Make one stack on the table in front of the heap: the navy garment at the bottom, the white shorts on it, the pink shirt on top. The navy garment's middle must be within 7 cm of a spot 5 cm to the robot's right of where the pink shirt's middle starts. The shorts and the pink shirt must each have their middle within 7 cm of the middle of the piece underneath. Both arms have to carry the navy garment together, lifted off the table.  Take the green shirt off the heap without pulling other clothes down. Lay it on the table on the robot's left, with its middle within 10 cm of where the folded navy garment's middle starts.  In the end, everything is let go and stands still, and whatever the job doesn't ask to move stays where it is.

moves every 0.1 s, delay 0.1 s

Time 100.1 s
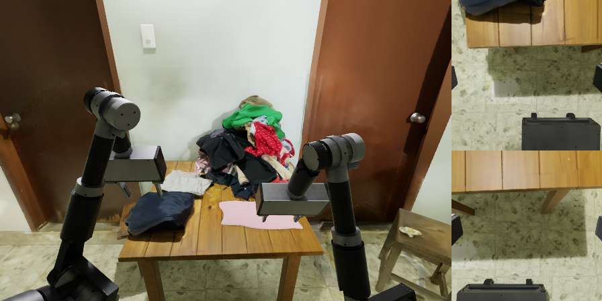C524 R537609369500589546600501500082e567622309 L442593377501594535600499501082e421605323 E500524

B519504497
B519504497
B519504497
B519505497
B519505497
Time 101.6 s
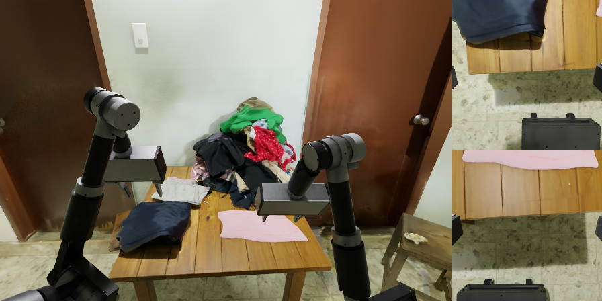C525 R539604369499589546600501500082e569617309 L443588376501594535600499501082e422599323 E500524

B519504497
B519505497
B519505497
B519505497
B519505497
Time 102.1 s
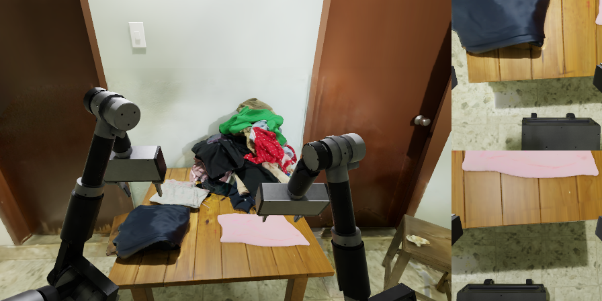C525 R538606373499589546600501500082e569619313 L443590380500594535600499501082e422601327 E500524

B520504497
B520504497
B520504497
B519504497
B519505497
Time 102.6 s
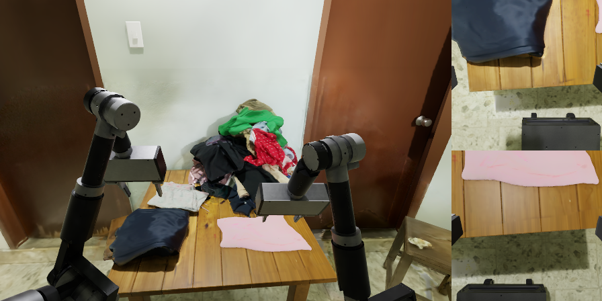C525 R538610370499589546600501500082e569623310 L443594377500594535600499501082e422605323 E500524

B519505497
B519505497
B519504497
B519504497
B519504497
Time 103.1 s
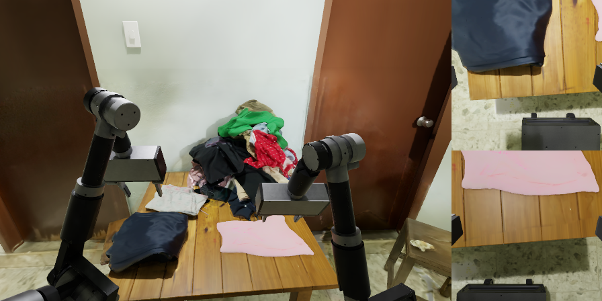C525 R537607368499589546600501500082e567620308 L442591376501594535600499501082e420602322 E500524

B519505497
B519505497
B519505497
B519504497
B519504497
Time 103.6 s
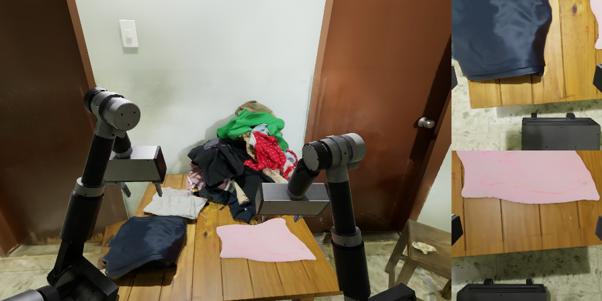C525 R539606369500589546600501499082e569619309 L444590377501594535600499500082e422602324 E500524

B519504497
B519504497
B520505497
B520505497
B520505497
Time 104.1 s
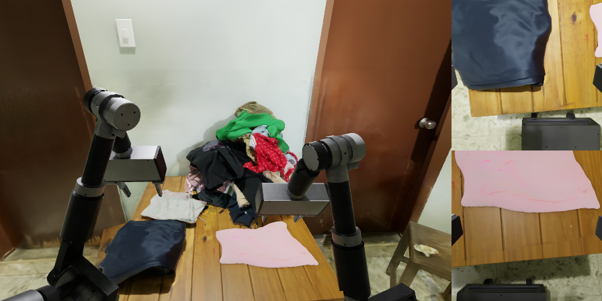C524 R540605364499589546600501500082e570618304 L444589371500594535600499501082e423600317 E500524

B519505497
B519504497
B519504497
B519504497
B519504497
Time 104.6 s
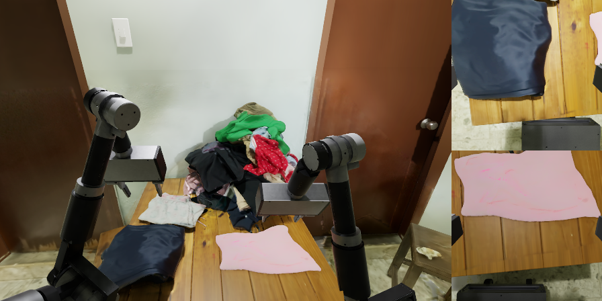C525 R538607370499589546600501501082e568620310 L442591377500594535600499501082e421602323 E500524

B519505497
B519505497
B519505497
B519505497
B519504497
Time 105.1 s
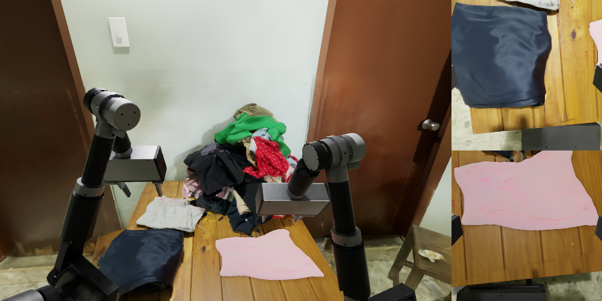C525 R541608368499589546600501500082e571621308 L445592375500594535600499501082e424603322 E500524

B519504497
B519504497
B519504497
B519505497
B520505497
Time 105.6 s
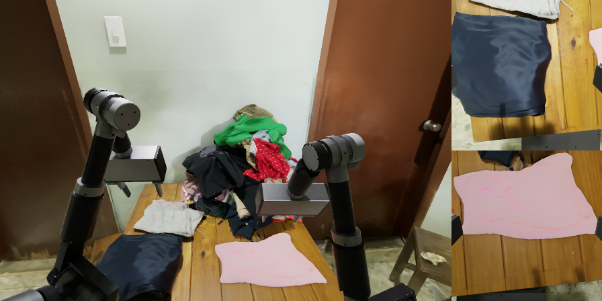C524 R539607371499589546600501501082e569620311 L444591378500594535600499502082e422602324 E500524

B520505497
B520505497
B519504497
B519504497
B519504497
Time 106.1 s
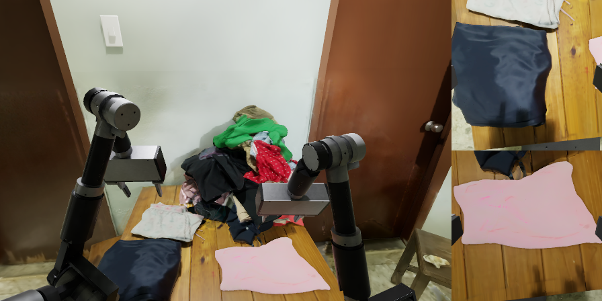C525 R539604368500589546600501500082e569617308 L444588375501594535600499501082e422599322 E500524

B519505497
B519505497
B519505497
B519504497
B519504497
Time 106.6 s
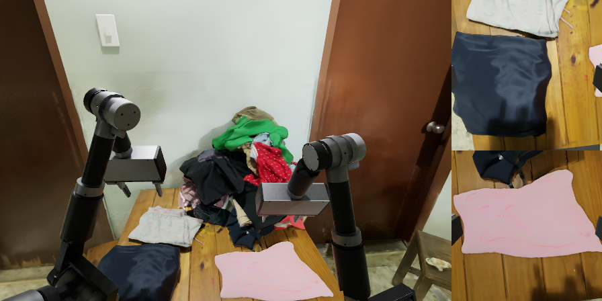C525 R537607370500589546600501500082e567620310 L441592378501594535600499501082e420603324 E500524

B519504497
B515504498
B510503498
B505502499
hold
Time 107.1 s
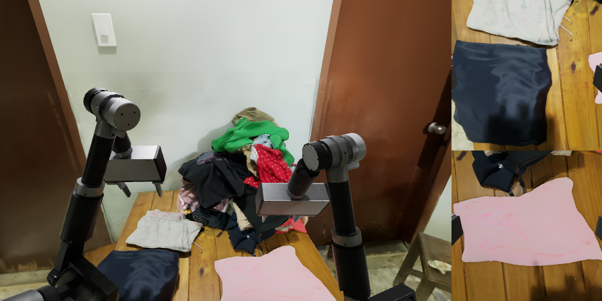C524 R539608368499589546600501501082e569621308 L443592375500594535600499502082e422603321 E500525

hold
hold
E500613
E500613
E500569
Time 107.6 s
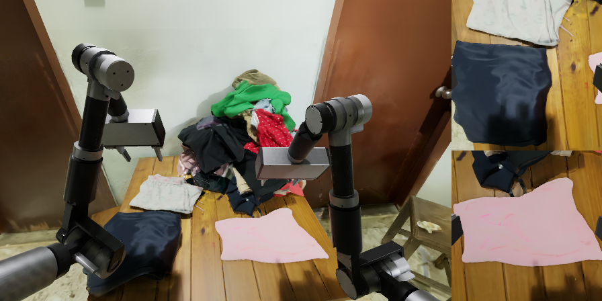C534 R539606367500589546600501500082e569619307 L443590375501594535600499501082e422601321 E500535

E500517
hold
hold
R505507502497499499500 L509509498
R511514504494498499500 L517519495499498500500
R520524507490497500500 L529533490497497499500
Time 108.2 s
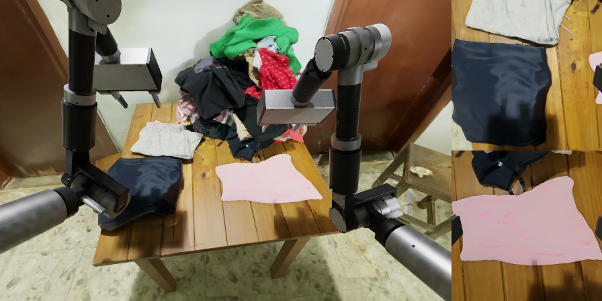C547 R538605364499590544600500502082e568617304 L443590371500594534600499502082e421601317 E500547

R527531510487496500500 L538543488497496499500e504525486
R530534510486496500495 L542547486497496499495e500525486
R529533510487496499495 L539546487497497499495
R529533510486496499490 L539547486496497499490
R528533510486496500491 L539545486496496499491
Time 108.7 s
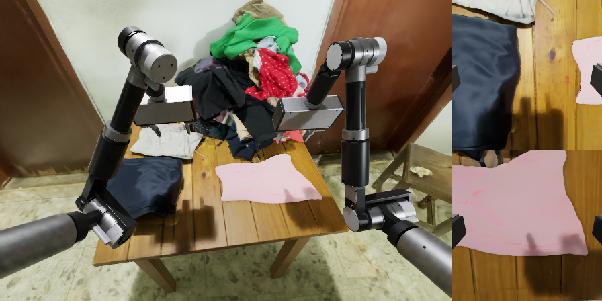C547 R552622369497598521600501510075e578619305 L463613365500595530600497509076e425613309 E500547

R529533510486496500490 L541546486497496499489e501515489
R529532509487496499492 L540545486497496499491e496511493
R529532510486496499492 L537546487497496500492
R529532510486496499494 L539546486496496499494
R523524508490497500500 L532537488497497499500e503504495
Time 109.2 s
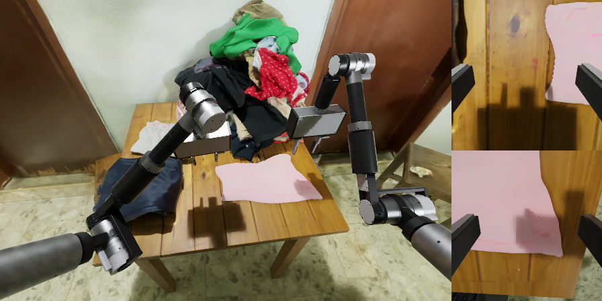C547 R566641374498600495598503518059e587617308 L485637359500597525598495518060e429621302 E500547

R517517506492498500500 L523527491498498500500e495499503
R508508503496499500500 L509513497
R502501501 L501502499
hold
hold
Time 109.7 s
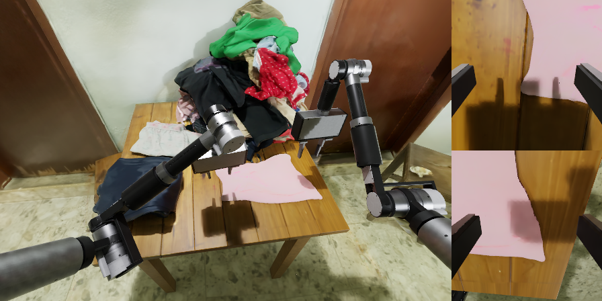C547 R572647376498599486598505520058e591615310 L494647355500598522598495520059e430623300 E500547

hold
R500510499 L500510504
R500521498 L500520507
R500532496 L498530509500500499500
R500538495 L498536510e481505502
R501536494 L498535509e483502504
R500531495 L497530508
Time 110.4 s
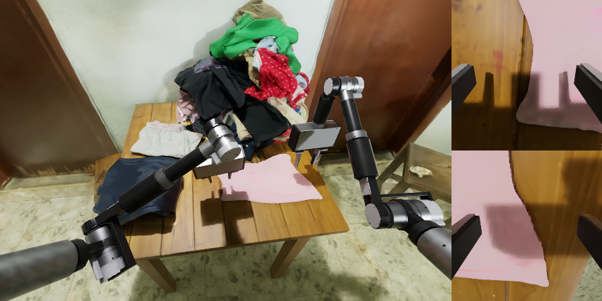C547 R572660375498599486598505520058e591620306 L494660360502597522598493520059e425625300 E500547

R500519497 L498519504
R500511497 L499511502
R500505499499500500460 L500505501499500500460
R500502499499500500460 L500502500499500500460
R500501500500500500467 L500501500500500500466
